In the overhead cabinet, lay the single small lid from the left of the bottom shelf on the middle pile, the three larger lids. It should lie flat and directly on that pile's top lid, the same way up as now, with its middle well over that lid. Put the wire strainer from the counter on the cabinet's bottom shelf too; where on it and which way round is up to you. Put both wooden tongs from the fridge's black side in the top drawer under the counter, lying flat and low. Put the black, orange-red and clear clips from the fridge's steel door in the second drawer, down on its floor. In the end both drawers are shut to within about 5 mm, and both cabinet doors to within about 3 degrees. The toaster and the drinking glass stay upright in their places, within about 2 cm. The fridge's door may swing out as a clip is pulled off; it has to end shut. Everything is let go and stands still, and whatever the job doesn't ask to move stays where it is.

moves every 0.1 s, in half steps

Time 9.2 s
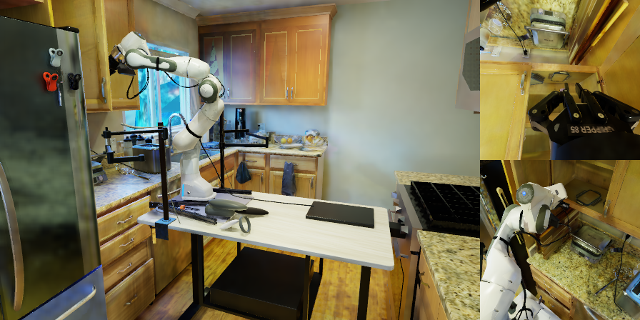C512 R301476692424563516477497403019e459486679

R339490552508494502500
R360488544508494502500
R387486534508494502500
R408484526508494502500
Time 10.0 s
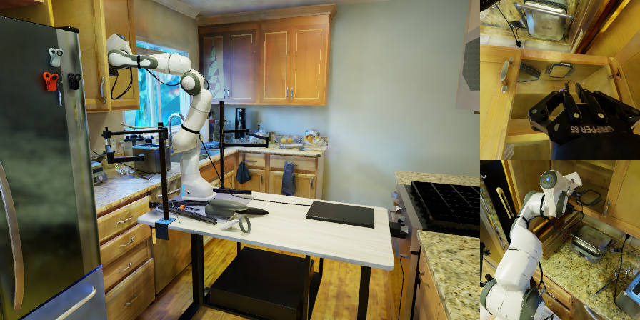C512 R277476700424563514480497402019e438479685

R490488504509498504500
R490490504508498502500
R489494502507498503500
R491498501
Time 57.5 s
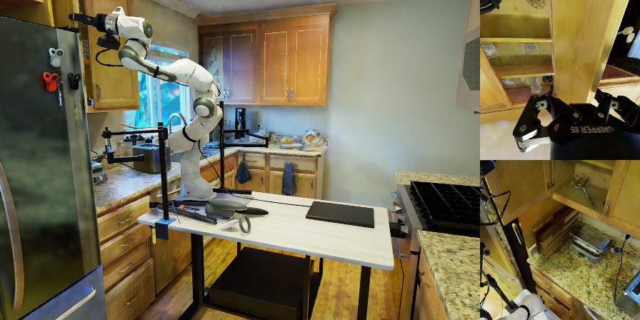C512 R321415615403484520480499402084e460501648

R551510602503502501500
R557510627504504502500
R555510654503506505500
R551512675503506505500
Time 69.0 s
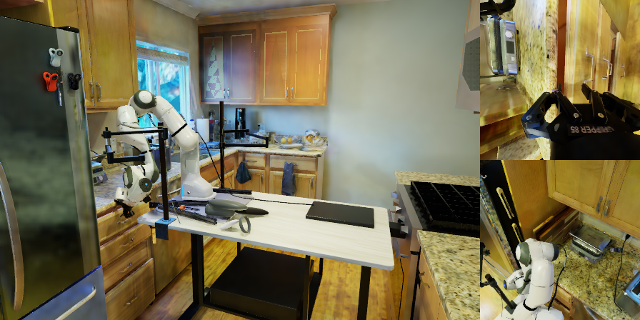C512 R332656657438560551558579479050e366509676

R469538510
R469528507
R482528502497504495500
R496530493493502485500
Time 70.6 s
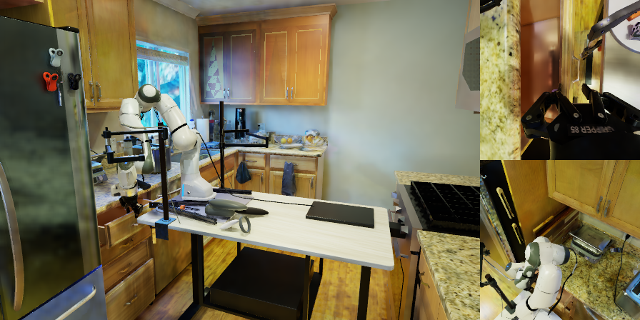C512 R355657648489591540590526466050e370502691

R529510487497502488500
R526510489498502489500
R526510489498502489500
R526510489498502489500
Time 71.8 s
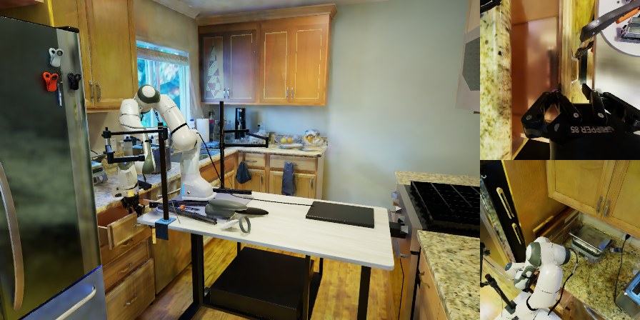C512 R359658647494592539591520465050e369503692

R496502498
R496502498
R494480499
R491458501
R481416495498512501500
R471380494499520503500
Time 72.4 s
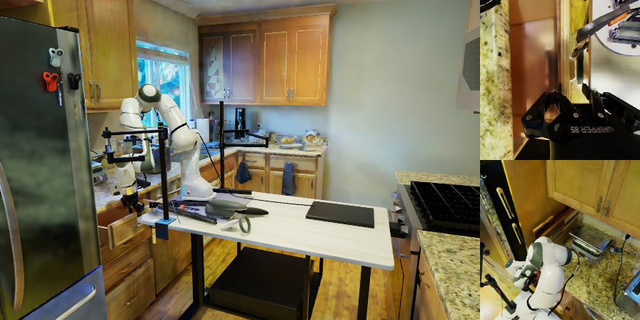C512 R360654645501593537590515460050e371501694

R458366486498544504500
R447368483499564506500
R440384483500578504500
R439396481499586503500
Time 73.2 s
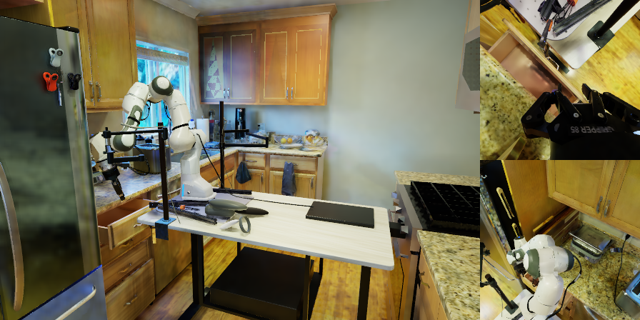C512 R350626631531594510533499406050e386489699

R458412477501596494500
R459410478501596494500
R460406480499594491500
R461404482498592489500
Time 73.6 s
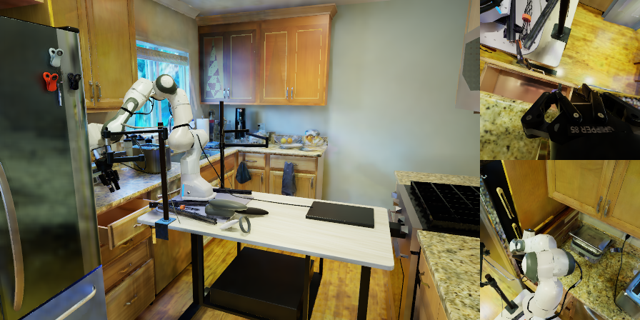C512 R345616625538592487490491401050e391487701

R463412490499582491500
R471434502505564492500
R474436504503566489500
R474430500494572483500
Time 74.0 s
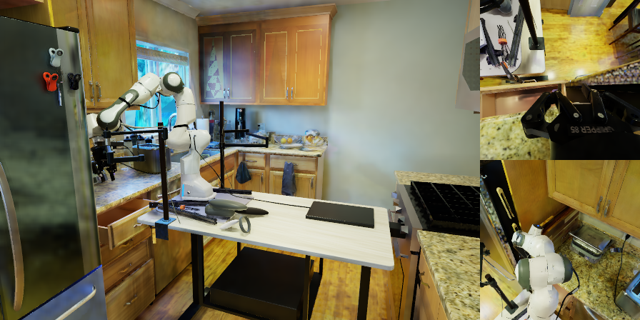C512 R338601621533588465449485415050e402482702

R469410491482582478500
R464390487466586476500
R465374484457586475500
R468364487449582475500
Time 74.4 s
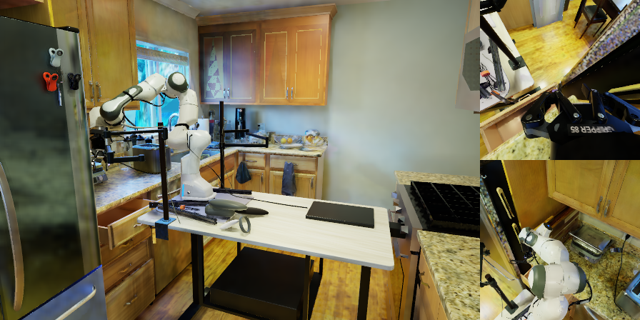C512 R329585620520578440418480447050e407484718

R469360488445580475500
R471356492440576476500
R472356496439574477500
R475360501438568479500
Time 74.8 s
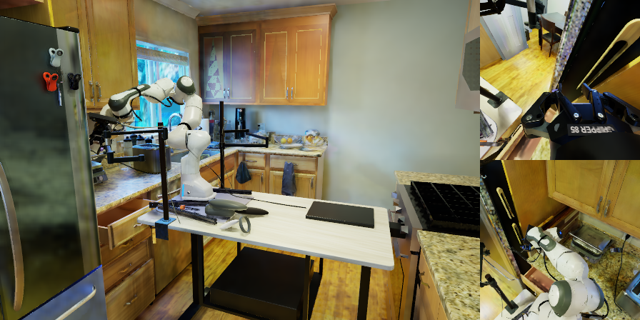C512 R320562620496554416403478491050e415492738

R477364505438562479500
R486384504445550482500
R490402504450542484500
R496424498461530486500
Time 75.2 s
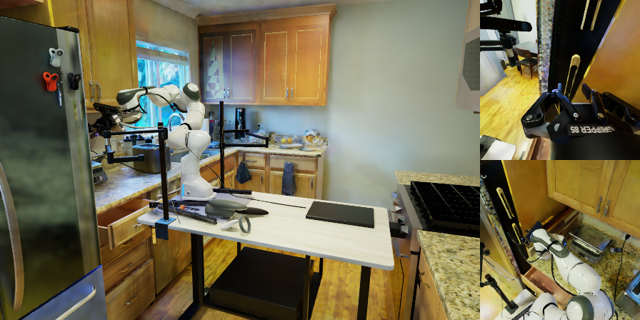C512 R315545622474532409404483522050e418502751

R500440493467522488500
R503456489475516490500
R503466486480512491500
R507482484487506494500
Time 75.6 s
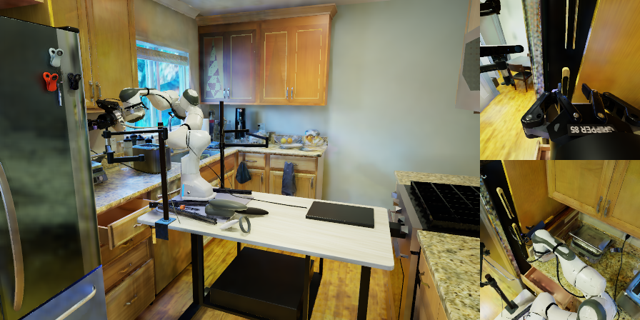C512 R312535624463518409407492537050e414512759

R508494483493500497500
R510504482
R508510483
R507512484
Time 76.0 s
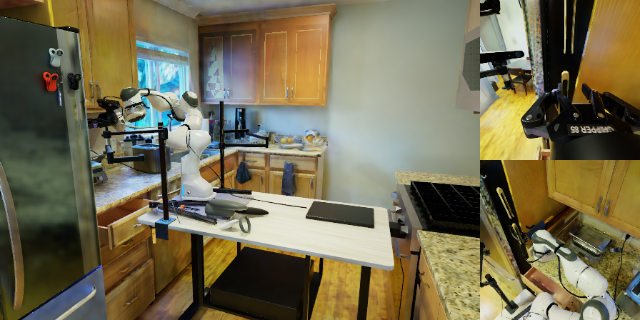C512 R313533624462516409408493537050e412515761

R506514482
R505514485
R502512487
R499510494
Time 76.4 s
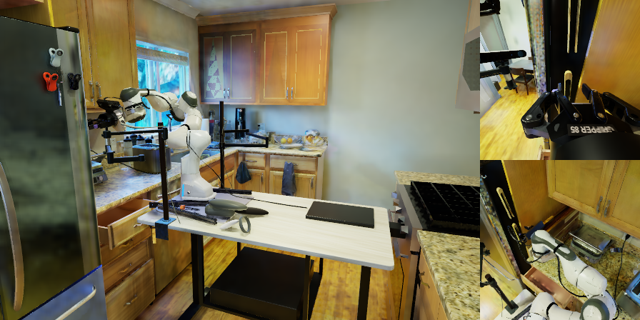C512 R314534622464516408407494536050e411515761

R494508499
R494504501
R494504501
R496502500
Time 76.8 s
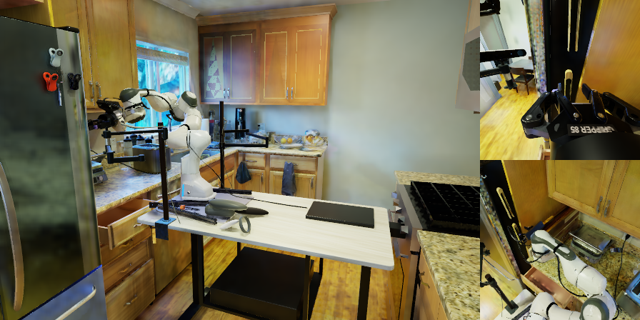C512 R314535621464517408407494536050e411515761

R496500500
R497498502
R495496503
R497496502
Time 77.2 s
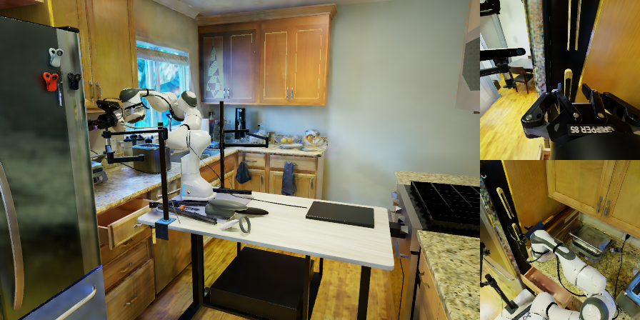C512 R314536621463517409407494536050e410514760

R498496501
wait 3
R495502480
R489504460
R481508434
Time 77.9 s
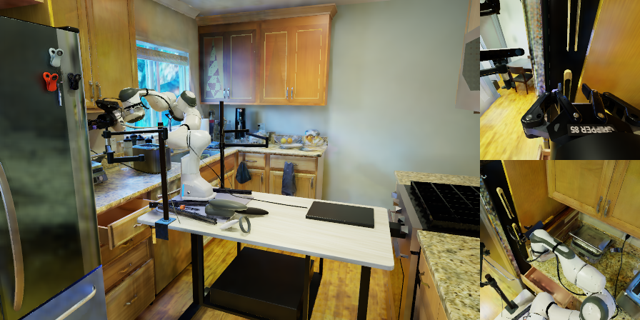C512 R313535620463518409407493536050e407514759

R475510417
R473512418
R474510427
R476508446
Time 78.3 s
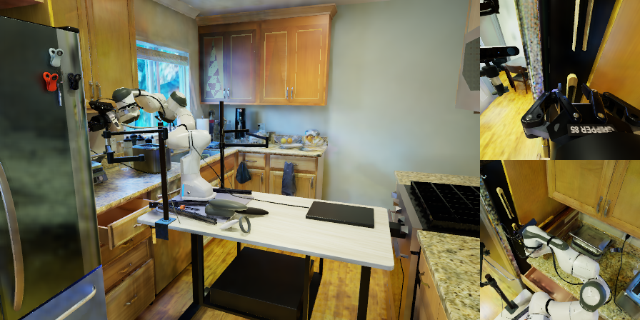C512 R310537608463519409407493536050e393516754

R479504459
R485502476
R493500488
R497502495
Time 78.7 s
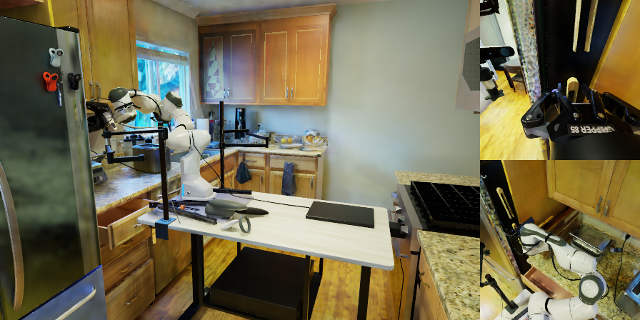C512 R308538604463519409407493536050e387517751

hold
R501502497494500499460
R501502497494500499460
R502502496496498500460
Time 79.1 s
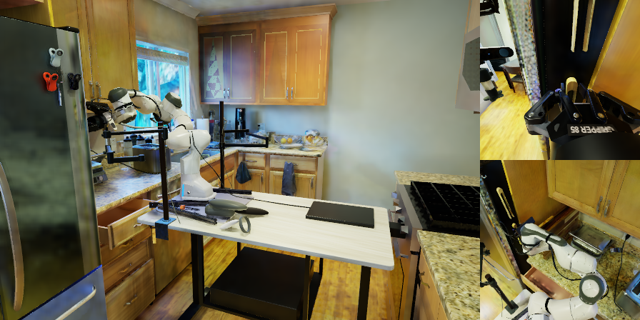C512 R307538605463519409407494537032e386518751

R504502495497498499463
R503500498498498501472
R503500498500500500475
R503500498500500500475
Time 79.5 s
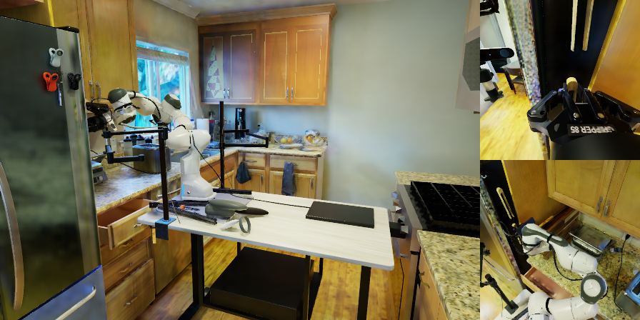C512 R307538604463517409407494536025e385521752

R503500498501500502475
R503500498
R503500498
R503500498
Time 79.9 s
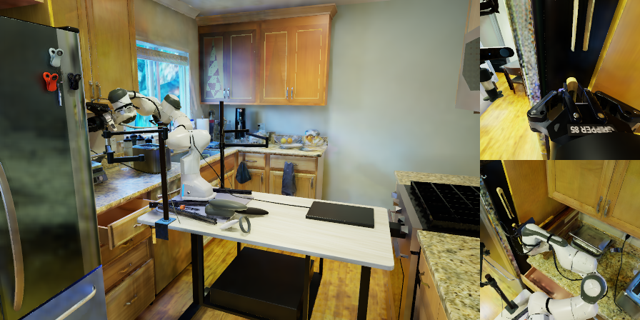C512 R307538604463517409407493537025e385521753

R503500498
R503500498
R503500498
R503500498
R503500498
R503500498
R503502498
R503500498
R503500498
R512498516
R521494534
R538502561502498496490
R548514590507498496490
R558568594517498490490
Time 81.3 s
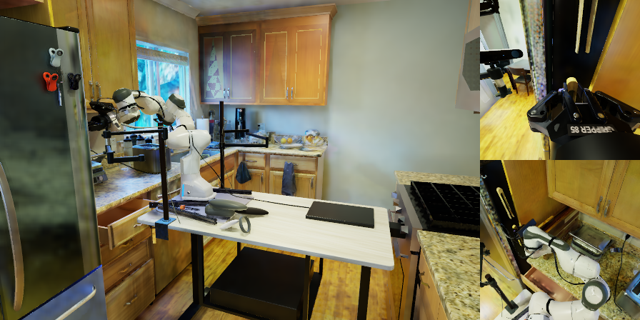C512 R312536608465516408406494534025e391520756

R567620583528496485490
R573664558539494479490
R571684539543494478490
R564690531546492479490
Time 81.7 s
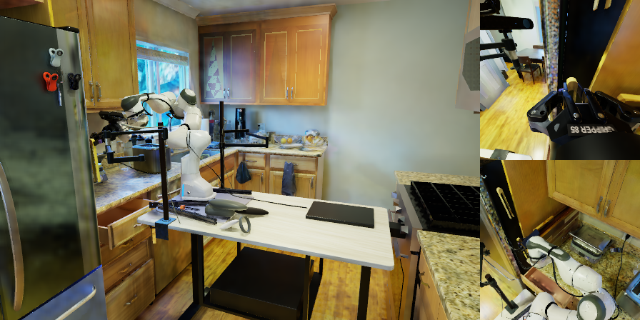C512 R323554618470529409405496530025e410511758

R557688531547490481490
R547680534546486483490
R540676541545482486490
R533672546545480489490
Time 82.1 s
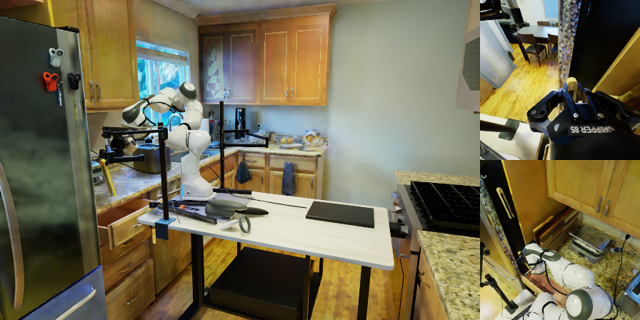C512 R335582620482551416402499521025e413500748

R529668548544476492490
R525666548545472496490
R521664546546466498490e441432362
R516662544545458501490e431436338
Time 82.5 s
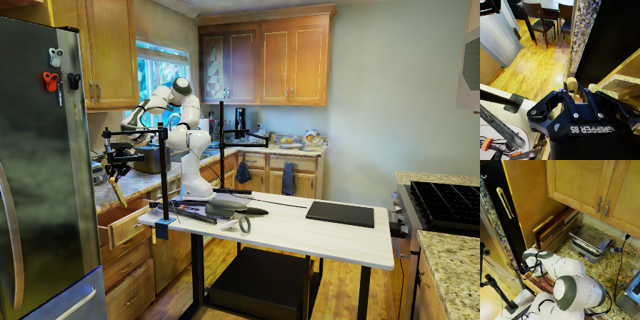C512 R342606626496567426400501507025e407492735

R505656546546452502490
R491642546545446505490
R478626544544440506490
R470608542542436507490
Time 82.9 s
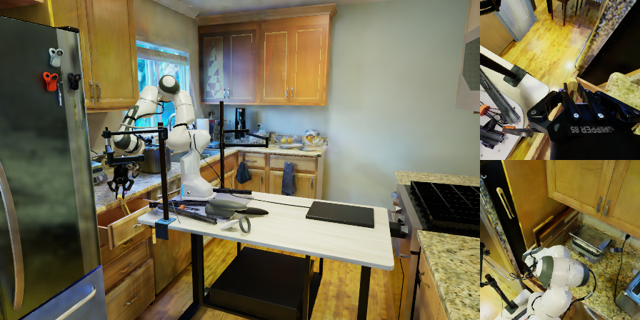C512 R347629631514581442402504482025e393489715

R467596539539434506490
R469592538537434507490
R475592536536436506490
R479590531537442507490
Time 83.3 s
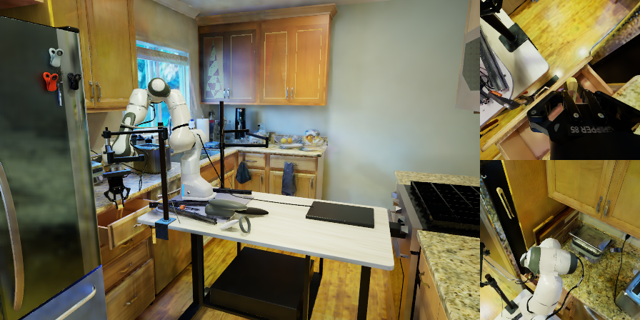C512 R344644636524592468413506451025e383492701

R480590529536446509490
R482592528537448510490
R479594527539450514490
R476594526537454515490
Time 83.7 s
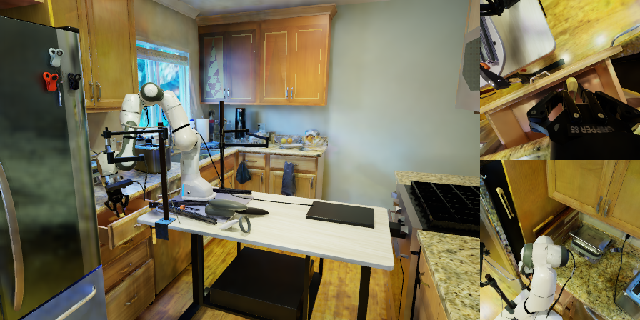C512 R343656640522597495429512430025e375497689

R474594526537458517490
R471590522531464516490
R470586523527468517490
R470576521523474514490
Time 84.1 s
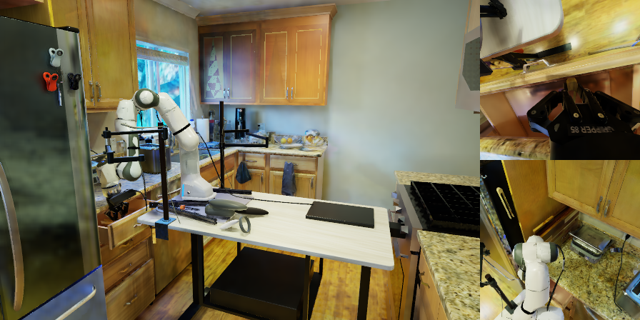C512 R341666642513598513441518421025e372502676

R471570522520478514490e485552418
R472558520516484511490e489546429
R475550517513486510490
R479536515509492506490
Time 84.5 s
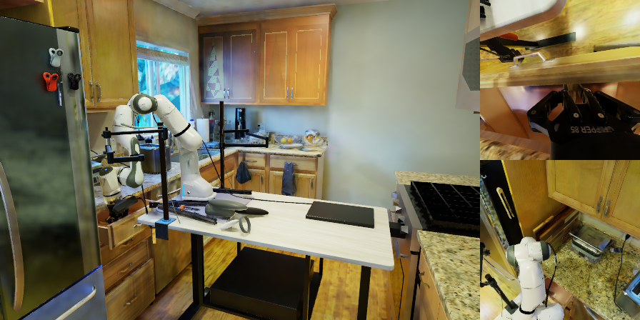C512 R339674644505597522448521417025e371508665

R482524513505496504490
R483516515503498501521
R485512514502500499521
R488512515502500499521
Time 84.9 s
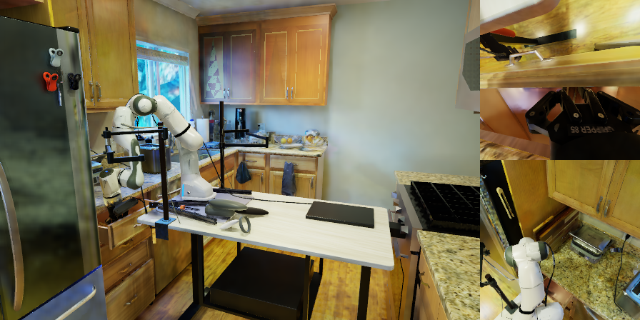C512 R338676644502597524449522417037e371509663

R490512513502500499513
R491510512502498499505
R494508509
R498504504
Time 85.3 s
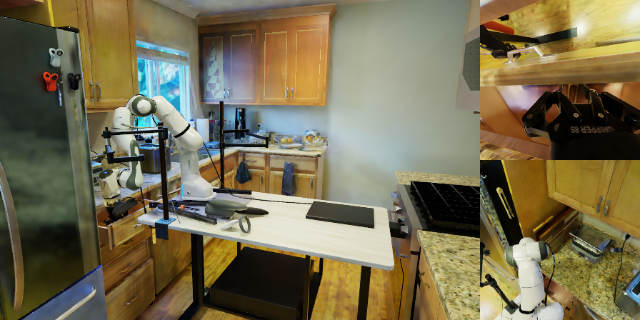C512 R337677645502597525449523417046e370510663

hold
hold
hold
hold
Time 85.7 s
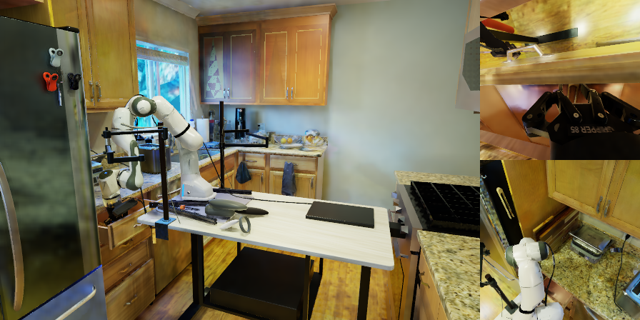C512 R337677645502597525450523416046e370511663

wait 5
R503476498497504499500
R504456495494506499500
R508416490491512496500
R516380488487516494500
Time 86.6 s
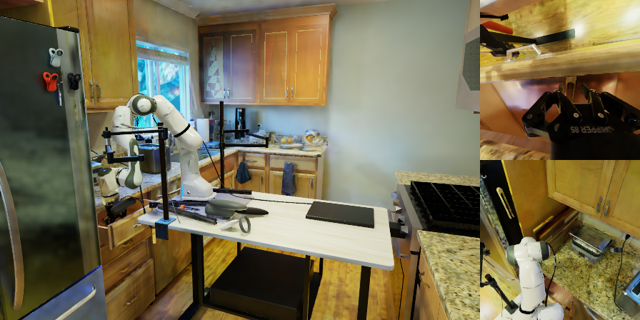C512 R335673643503598521448520417046e371508666

R521344485479526489500
R526318484476532487500
R523306481466544483500
R522304479461550482500
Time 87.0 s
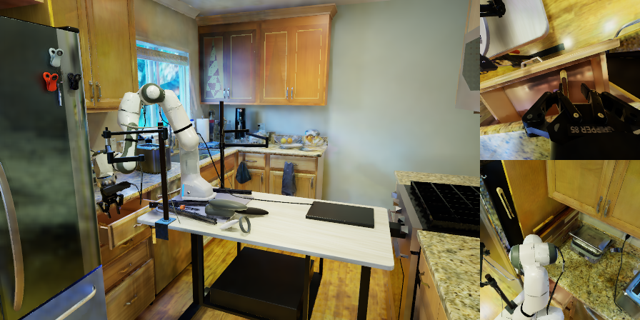C512 R334654638510599507437512424046e379496678

R520306476455556481500
R520310471452558480500
R519310470452556483500
R517306466453552484500
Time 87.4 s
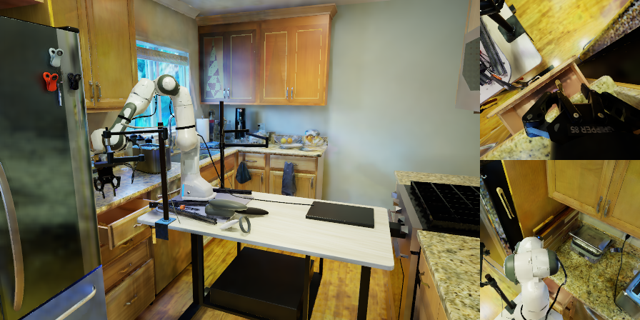C512 R332623632517595474415501447046e401483686

R513304468455546488500
R513300468456542489500
R508298471455538492500
R506296471455536495500
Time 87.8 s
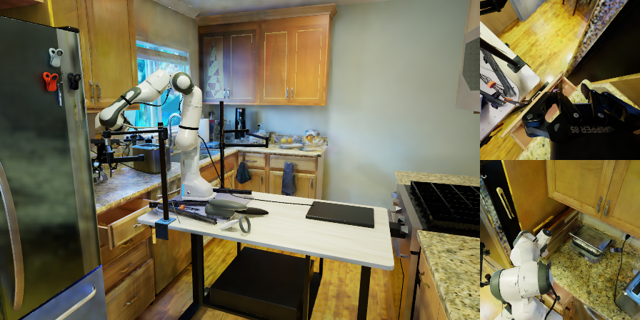C512 R331596629513586451406495467046e422479686

R501294471456534497500
R500294469456532497500
R500292469457530496500
R501292467458528497500
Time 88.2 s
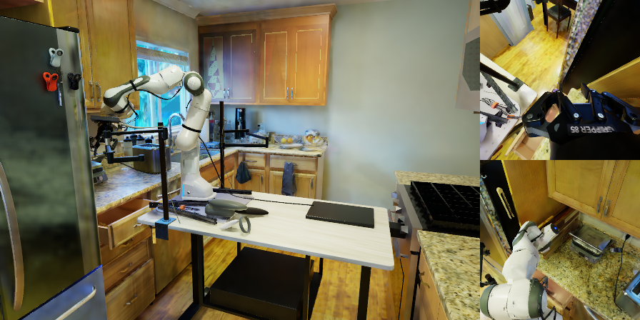C512 R327567628502574433402489484046e438479687

R499292468458526497500e589516499
R499292468458526497500e579518498
R498294471458526497500
R496294474458526497500
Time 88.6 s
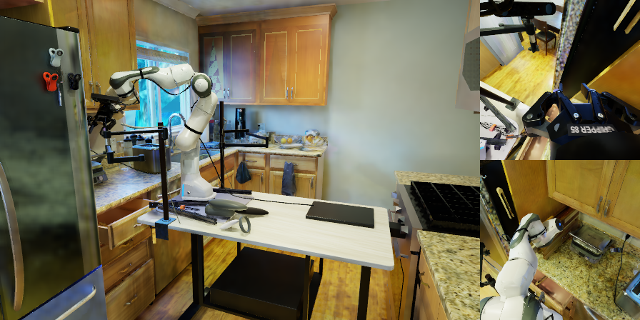C512 R325539625491561421401484500046e449481687

R494294475457524496500
R494294478457524496500
R493294476457522496500
R493294476457522496500
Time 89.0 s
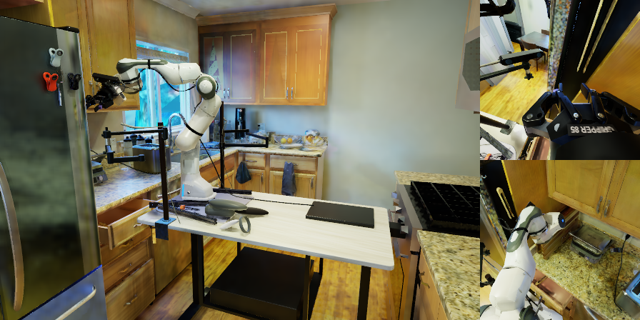C512 R322510623479545413403483515046e456483688

R493298476457520496500
R489302479460520496500
R488326481465520496500
R488346484467516497500
